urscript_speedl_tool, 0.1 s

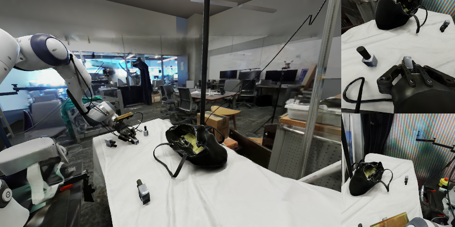R -261 415 718, 71 60 -36, -43 -3 -90, 27. Camera 435, -1 30 95, 100 4 0

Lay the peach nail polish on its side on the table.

speedl(in_tool([-0.004, -0.001, 0.003, -0.03, 0.04, 0.04]), a=5)
rq_move(255)
